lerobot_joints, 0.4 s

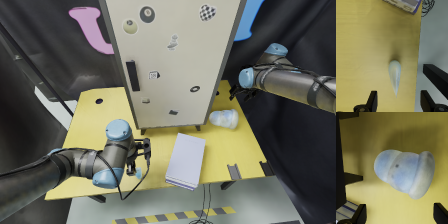R joints -85 -117 -93 -59 103 6, 641 -396 244, 1 21 -98, -2 -98 -21, 87. L joints -101 -95 -136 -39 91 76, 354 180 179, -1 -1 -100, -100 -5 1, 60. Camera 76 49 915, 61 -6 -79, -10 -100 0
{"right_j1.pos": -84.8, "right_j2.pos": -117.4, "right_j3.pos": -93.1, "right_j4.pos": -59.1, "right_j5.pos": 102.9, "right_j6.pos": 6.3, "right_grip.pos": 100, "left_j1.pos": -100.7, "left_j2.pos": -95.3, "left_j3.pos": -135.7, "left_j4.pos": -38.9, "left_j5.pos": 91.1, "left_j6.pos": 76.2, "left_grip.pos": 68}

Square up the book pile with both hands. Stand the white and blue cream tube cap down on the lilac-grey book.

{"right_j1.pos": -84.7, "right_j2.pos": -117.5, "right_j3.pos": -93.2, "right_j4.pos": -59.1, "right_j5.pos": 102.9, "right_j6.pos": 6.3, "right_grip.pos": 99, "left_j1.pos": -100.4, "left_j2.pos": -103.7, "left_j3.pos": -138.1, "left_j4.pos": -28.0, "left_j5.pos": 91.1, "left_j6.pos": 76.4, "left_grip.pos": 67}
